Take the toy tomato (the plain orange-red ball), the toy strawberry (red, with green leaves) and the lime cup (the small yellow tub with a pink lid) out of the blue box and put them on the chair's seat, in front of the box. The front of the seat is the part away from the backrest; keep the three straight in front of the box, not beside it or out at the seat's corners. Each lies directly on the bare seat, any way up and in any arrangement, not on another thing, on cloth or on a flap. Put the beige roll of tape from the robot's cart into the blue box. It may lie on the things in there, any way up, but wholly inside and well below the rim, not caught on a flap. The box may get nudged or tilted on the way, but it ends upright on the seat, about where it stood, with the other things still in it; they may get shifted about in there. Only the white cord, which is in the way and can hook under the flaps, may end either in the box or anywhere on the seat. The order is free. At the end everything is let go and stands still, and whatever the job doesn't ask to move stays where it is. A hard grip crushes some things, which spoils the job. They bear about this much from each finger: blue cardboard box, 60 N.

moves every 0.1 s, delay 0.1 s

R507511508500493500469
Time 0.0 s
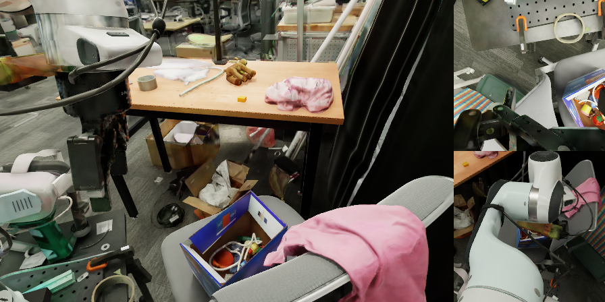C534 R457563316490598480486518597088e353474289

R513522516500487500469
R515525518500485500471
R518531521500482501482
R521533522500479501492
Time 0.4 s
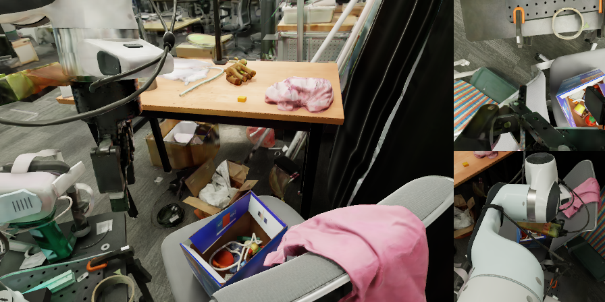C534 R460567319492598481477517596061e356472290

R519528519499481501500
R520530520499480501500
R521531522499478501500
R519526518499481500500
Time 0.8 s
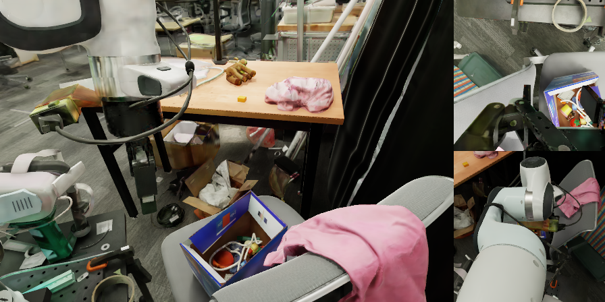C534 R464576325495598480460516590057e366469292

R520528520499480501500
R522530522499478500500
R520524520499481500500
R521527522499480501500
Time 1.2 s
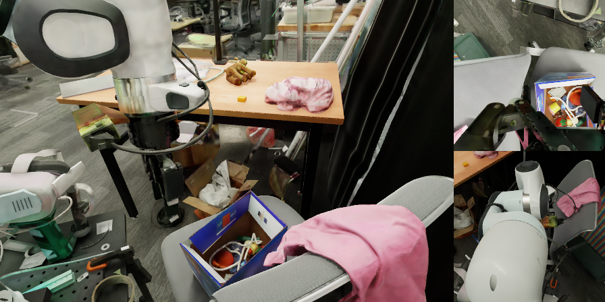C534 R469585331499598480444516582057e376466295

R524529524500478501500
R522524521500481501500
R523527523500480501500
R524529525500478501500
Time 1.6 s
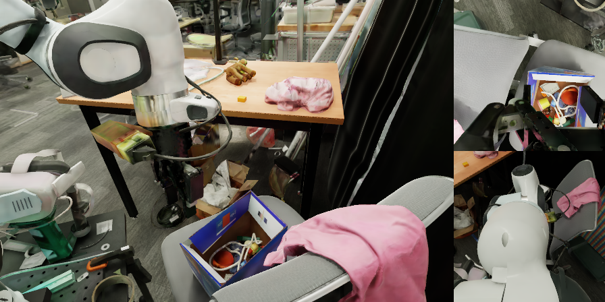C534 R474593336502598480431516570057e386465298

R522524523500481500500
R522527524500480501500
R524529526500479501500
R522525523500481501500
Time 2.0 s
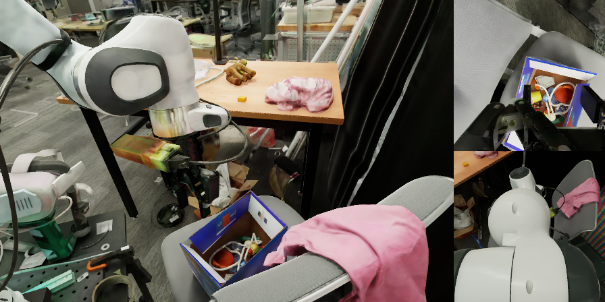C534 R479601342505598481419515556057e397465303

R523528525500480501500
R525531527500479500500
R523526524500482500500
R523529526500481501500
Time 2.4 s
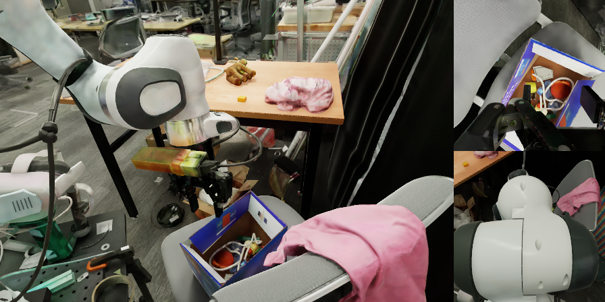C534 R484609348508598482410515541057e408467307

R525531528500479501500
R523527525500481500500
R524530526500480500500
R523529525500481500500
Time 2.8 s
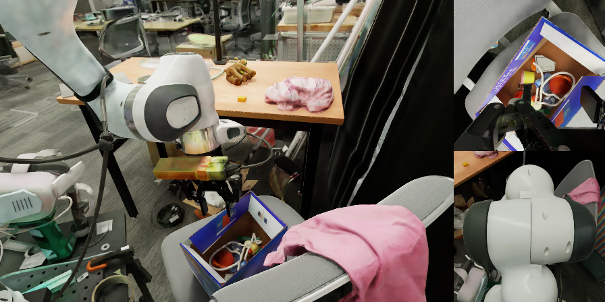C534 R488617354511598484404514524057e419471311

R523528524500482500500
R519520518500486500500
R518518515500488500500
R517514513501489500500
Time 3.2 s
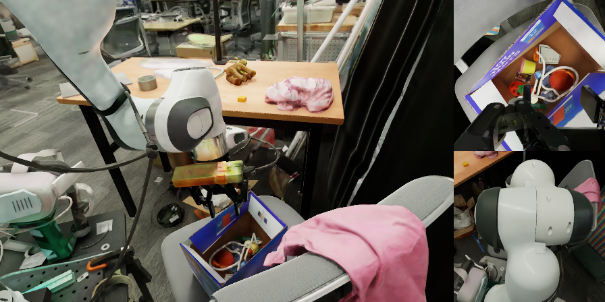C534 R492625360512598486401513510057e427475315

R517513513501489499500
R515511511500490499500
R514510510500491499500
R513509509500492499500
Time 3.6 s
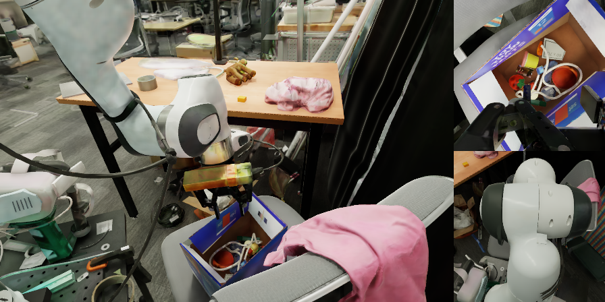C534 R495628362513598487401513502057e432478317

R513508509500493499500
R512508508500493499500
R512507508500493499500
R510505506500495499500
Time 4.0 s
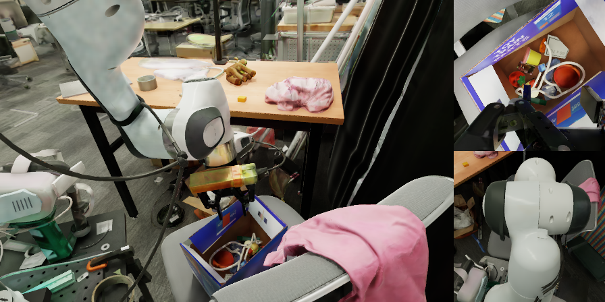C534 R496631364513598488401512497057e434480318

R509503504500496499500
R508501503500497498500
R508500503500497498500
R507499503500497498500
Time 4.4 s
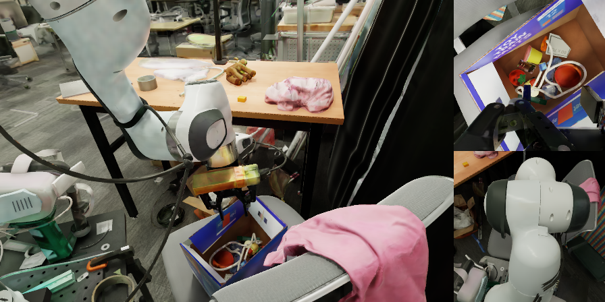C534 R497632365513598488401512495057e436481318

R507499503
R506499502
R504500501
R502500500
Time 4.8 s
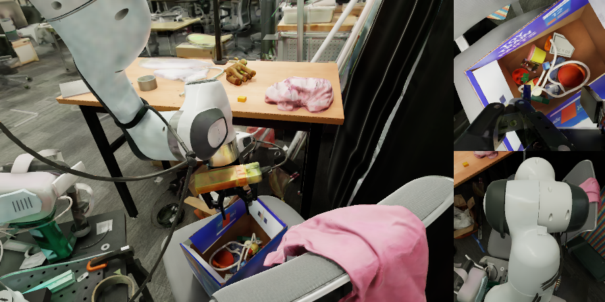C534 R498631365514598488401514493057e436481319

hold
hold
hold
R502515499
R505529497499500499500
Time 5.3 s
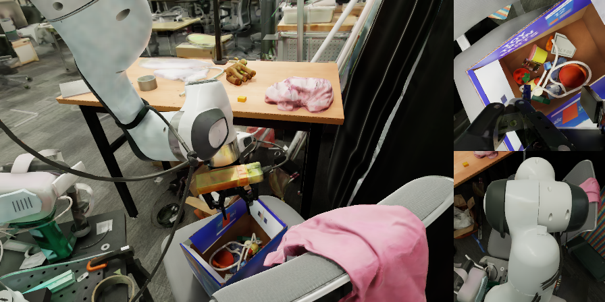C534 R499632365515598488401514492057e436482319

R507543496498501498500
R506540498499502498500
R506543500499503498500
R508544501499503497500
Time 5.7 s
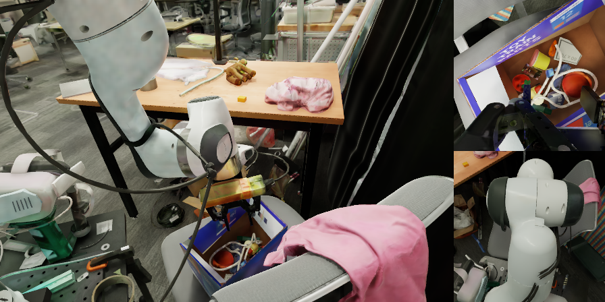C534 R500641363516598487402515489057e441487323

R510547501499503496500
R508538501499503497500
R507541501499502497500
R508542501500501497500
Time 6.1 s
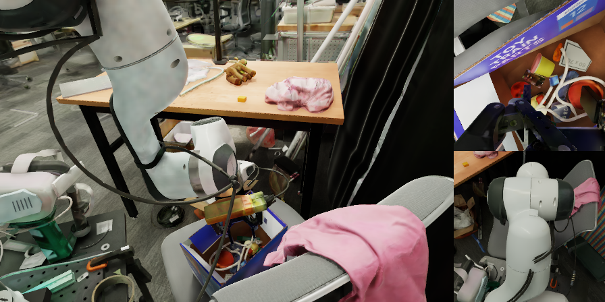C534 R502653362519597485402517488057e446496329

R508546500500500497500
R506539501
R508542500500501497500
R509542501500501497500
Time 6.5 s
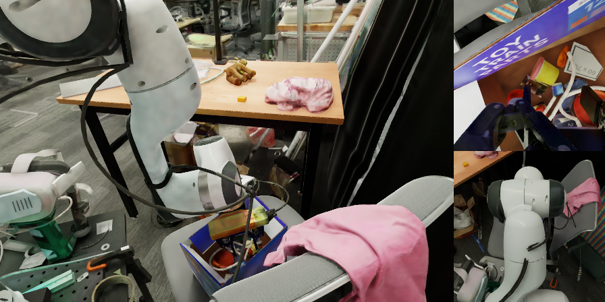C534 R503665361521597485403519485057e450505336

R510541500500502497500
R509539501500502497500
R507528502501503497500
R507523502501504498500
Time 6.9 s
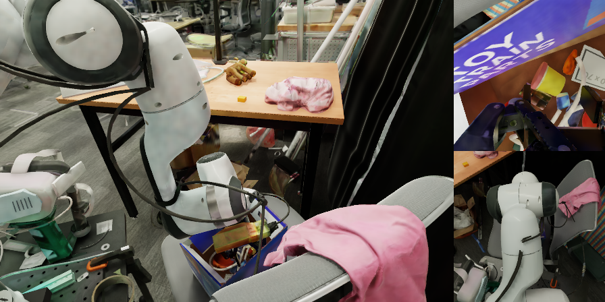C534 R505676360523596484404520483057e452515341

R506520502501505498500
R505518502501505498500
R504515502501505498500
R502513502500506499500
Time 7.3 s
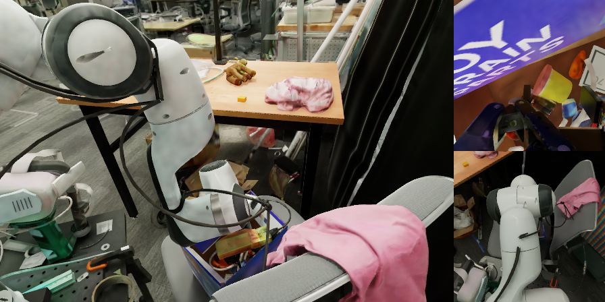C534 R507681360524596484404521484057e453520343

R502512502500508499500
R501511501500510500500
R501511500499511500500
R500512499499512501500
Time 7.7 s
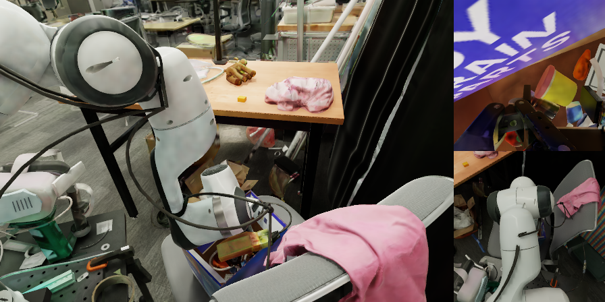C534 R508684361524595483404522486057e453524344

R499510500499512501500
R498508500500510501500
R497506499500509501500
R497504499501508501500
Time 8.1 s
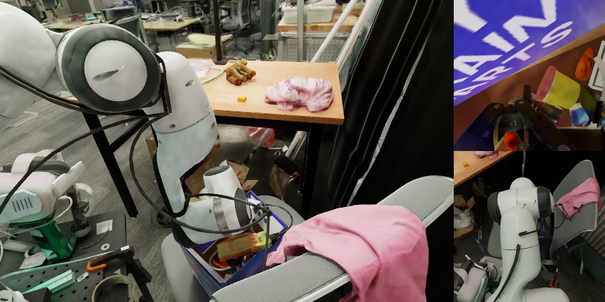C534 R509687361524595480403522489057e454526344

R497502499501507501500
R497502499501507501500
R497501499500506501500
R498501499500504501500
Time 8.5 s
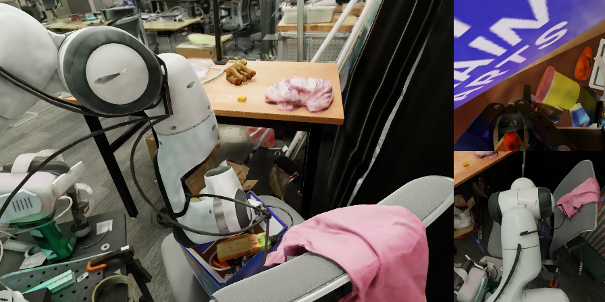C534 R508687361523595480403522493057e454526344

hold
hold
hold
hold
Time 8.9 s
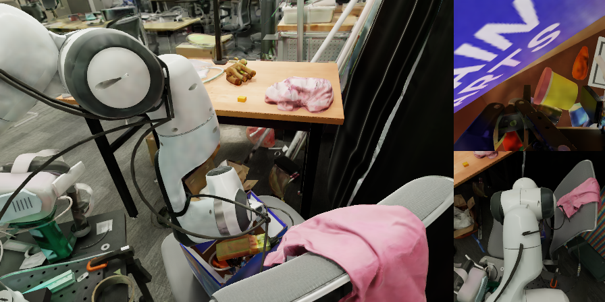C534 R508688360521596480402521496057e455526343

hold
R500499500500500500460
R500499500500500500460
R500499500500499500460
R500499500500499500460
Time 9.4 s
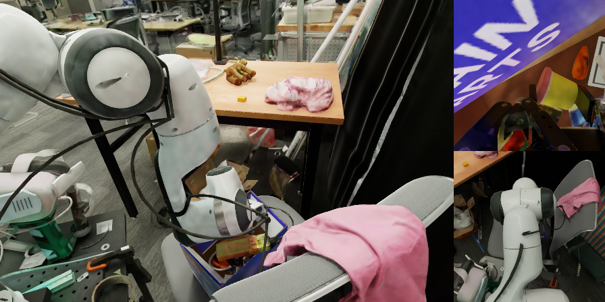C534 R508688360521596480402521496046e455526343

R500499500500499500460
R500499500500499500460
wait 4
R498490501501494499490
R497482502502489499490
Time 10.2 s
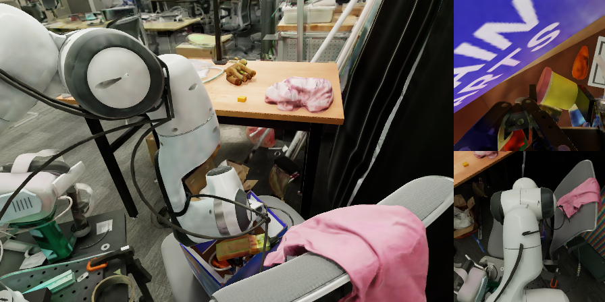C534 R508688360521596480402521496046e455526343

R494468503502489499490
R491456502502491500490
R487437503502495502490
R483423503503498503490
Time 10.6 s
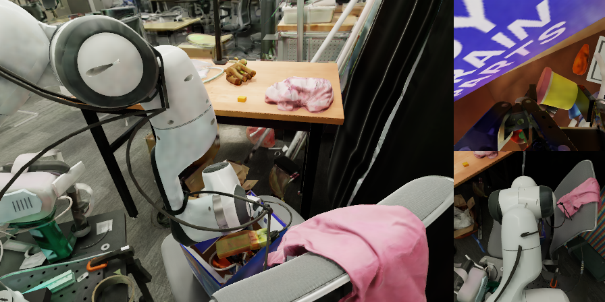C534 R508682362524596483403522489046e454521342

R481413503502501504490
R483431497501502504490
R483430495500503504490
R481429496501502505490
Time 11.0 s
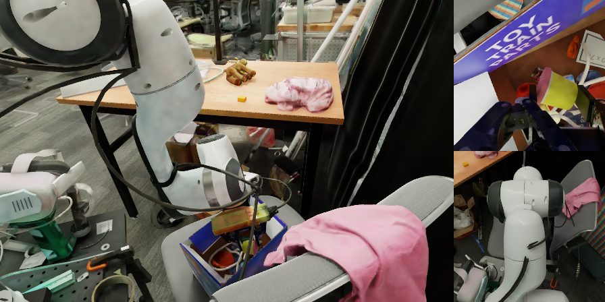C534 R506662365522596486403521490046e449504335

R480422499501502506490
R480414501501500506490
R481410500501499505490
R484433496500498504490
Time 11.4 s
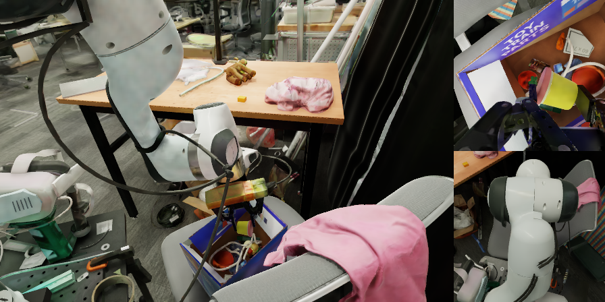C534 R503642368517598487402516493046e443490325

R487458493
R489482491
R492495493
R495499495
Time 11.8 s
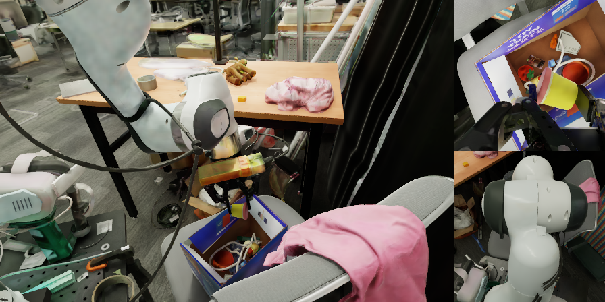C534 R500629368516598487401515491046e435481319

R497498497
R499497498
R500497499
R500496500
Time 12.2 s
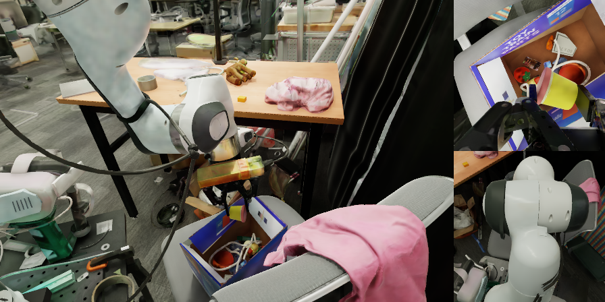C534 R499630367514598487401513491046e435481319

R500497500
R500498500
hold
hold
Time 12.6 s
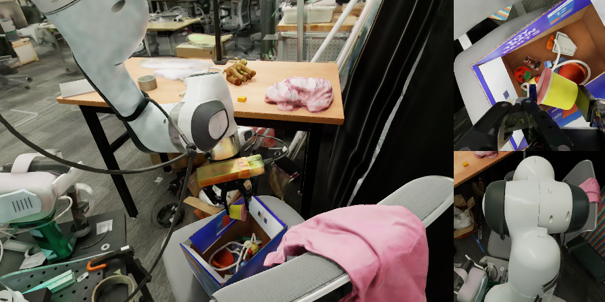C534 R499629367514598487401513491046e435480318

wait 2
R496501514
R493501529499500499490
R490501542
R492501540
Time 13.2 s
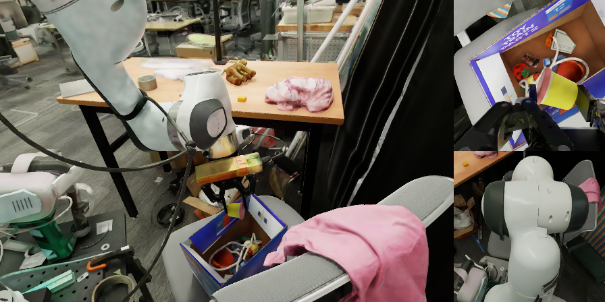C534 R498628370515598487401513490046e434480319

R493504545499502498490
R494507547499503498490
R494509551499503498490
R497510544499503499490
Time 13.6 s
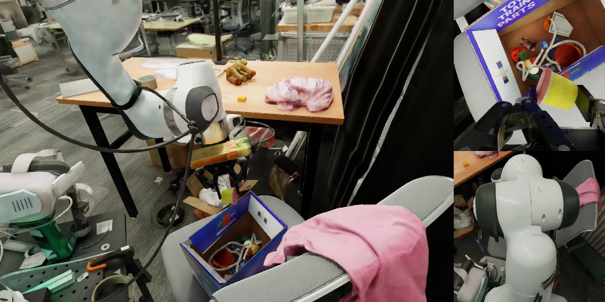C534 R494626381516598487402515488046e433481323

R497511545499503499490
R497512547499503498490
R495513552499504498490
R496513545499503498490
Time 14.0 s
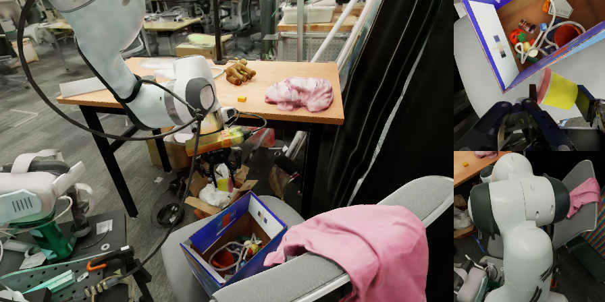C534 R491626392517598486402515488046e433484328

R496518545498503498490
R497522546498503498490
R497526549498503498490
R498525542499503498490
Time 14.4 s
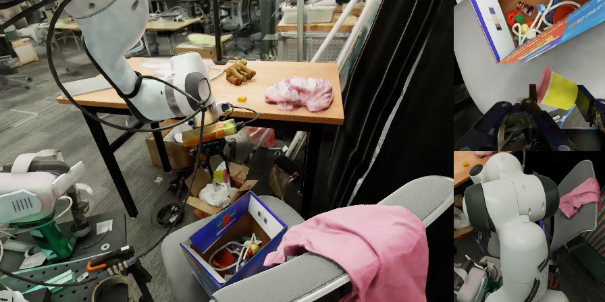C534 R487628404518597485402516488046e434488334

R500533538499503497490
R501541534498503497490
R503548534498503496490
R505543527498502495490
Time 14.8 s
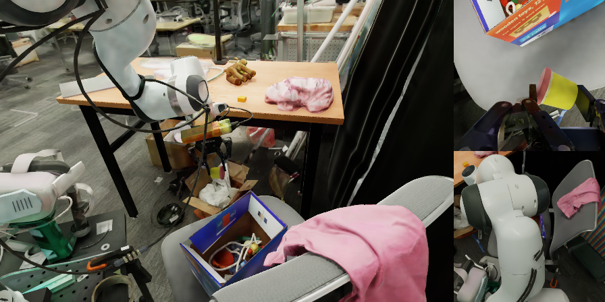C534 R484634413517597485402515488046e436494341

R508548520498502495490
R510552514498502494490
R512557511498502494490
R511550510499501494490
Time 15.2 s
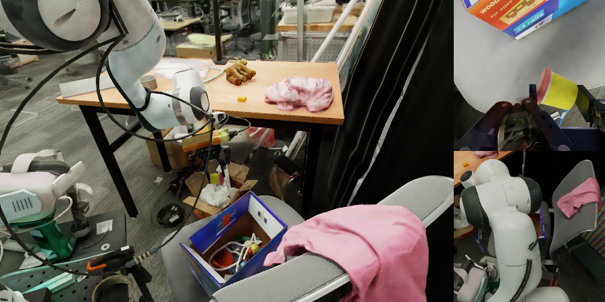C534 R483644417517597483402515488046e438502347

R510553510500501494490
R510555510500500494490
R510559509500500494490
R510552509500500495490
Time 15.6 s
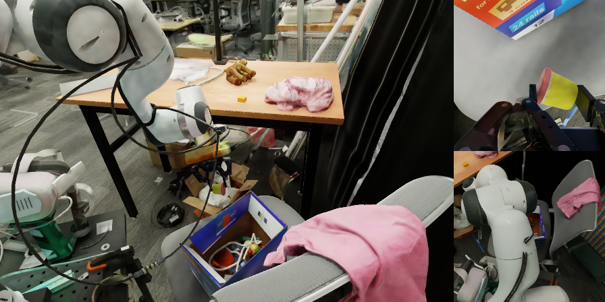C534 R484656417518596481402516488046e440511351

R510554508501501495490
R510556507501501495490
R511558506501500494490
R509553506501500494490
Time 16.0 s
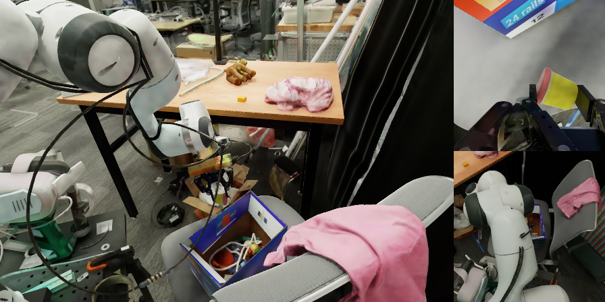C534 R484668417518596480402516489046e442520355

R509550507501500494490
R508544507501500495490
R508539507501500495490
R508536507501500495490
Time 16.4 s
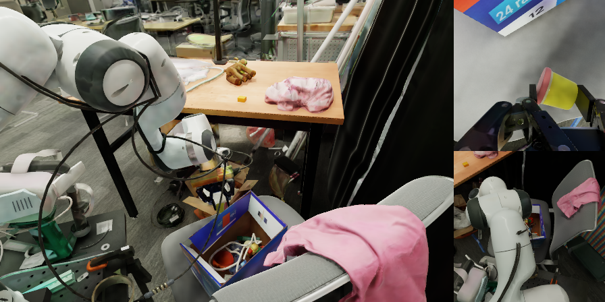C534 R485678417519596480402517489046e442529357

R508532506501499495490
R507527506501499495490
R506525505501499495490
R506524505501499495490
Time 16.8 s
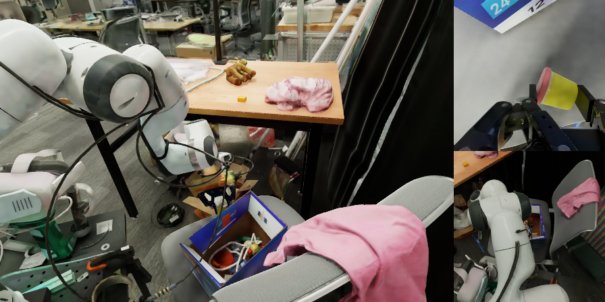C534 R486683417519596480402517489046e443533358

R505524504501499495490
R505525504501499495490
R505525504501499495490
R505523504501499495490
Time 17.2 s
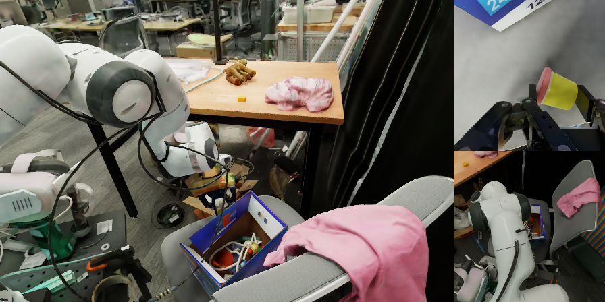C534 R486686417519596480402517489046e443536358

R505520504501499495490
R505517503501499495490
R504515503501499495490
R504514503501499495490
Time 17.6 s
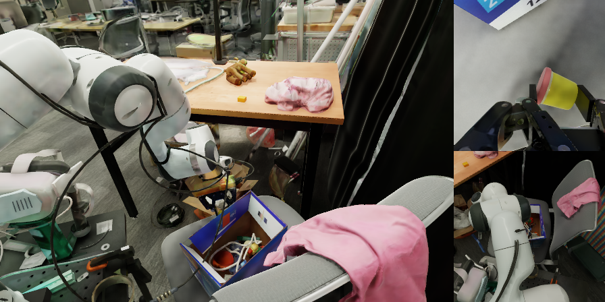C534 R486688418519596480402517489046e443538359

R503514502501500496490
R501510502500500497490
R501506501
R502501501
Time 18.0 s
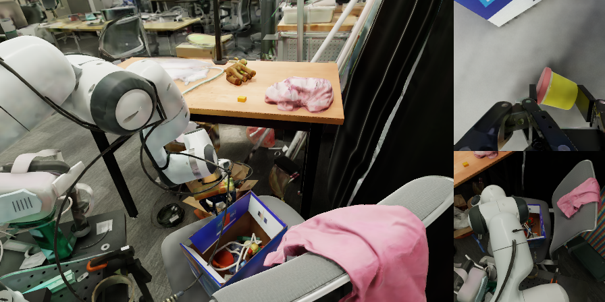C534 R486691418523595481403521488046e442541360

R502498500
R501498499
R500499498
R499499498
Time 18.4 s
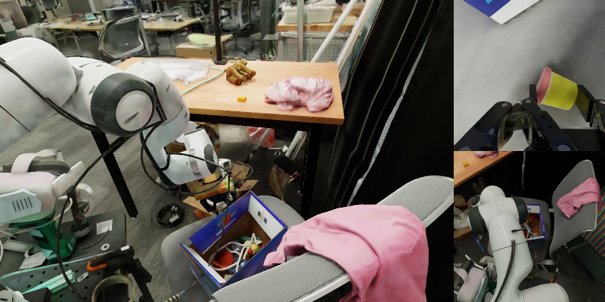C534 R487691419524595481403522488046e441541360

R498499498
R498499498
R499499498
R498499498
R498499498
R498499498500500501514
R499499498500500501512
R498499498500500501512
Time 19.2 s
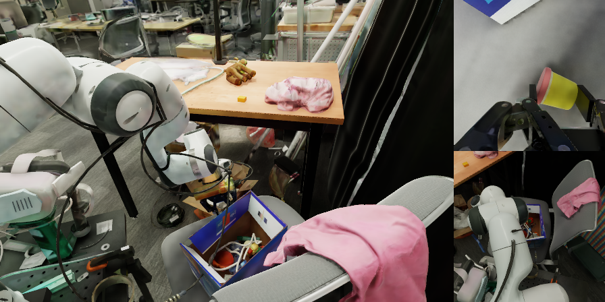C534 R487691419524595481403522489049e441541360

R499499498500500501507
R498499499
R498499499
R498498500
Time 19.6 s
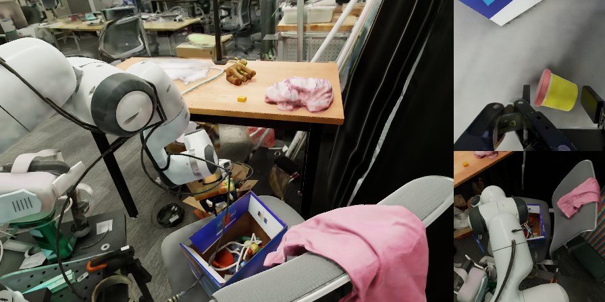C534 R487692418523595481403522489058e442541360

R499498500
R500498500
R500498500
hold
R498475502
R495452504
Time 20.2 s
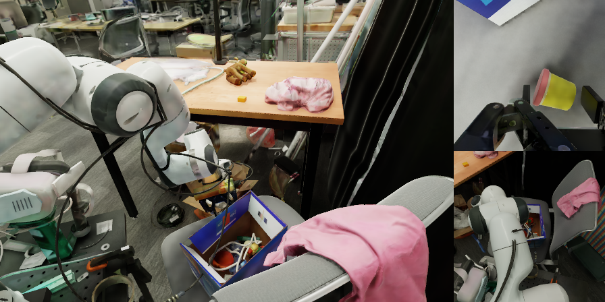C534 R487691418523596481403521489058e442540360

R495431504501502500480
R495418500501505501480
R494413495501507502482
R493414492502509503492
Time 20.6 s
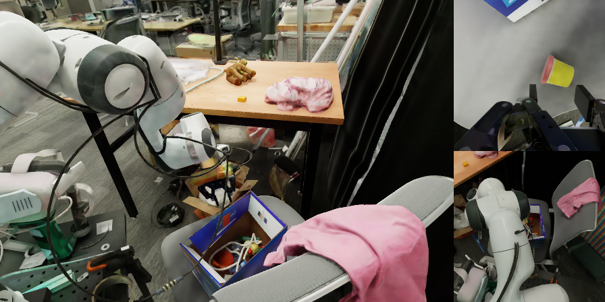C534 R487674422523596484403522490042e441527358

R492417488502510504500
R493419485502511504500
R497426472503511505500
R501431461504511505500
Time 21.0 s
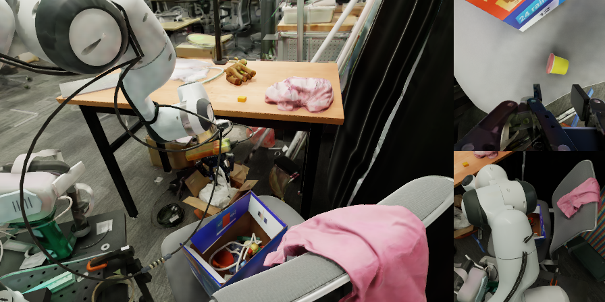C534 R487650421520597485402520500038e440509350

R505450451503510505500
R507466446503509504500
R507479448503508504500
R503489465504506503500
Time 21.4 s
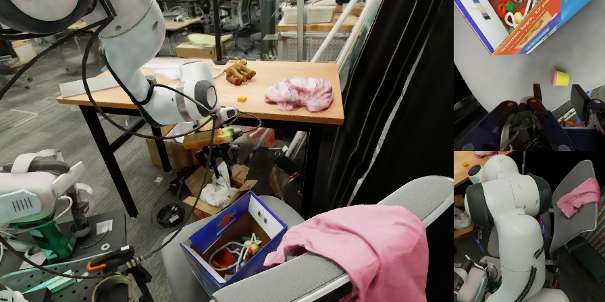C534 R490635408516598485402518510038e438495339

R504494469504505503500
R506497469505505503500
R509498465505505503500
R509498472505504502500
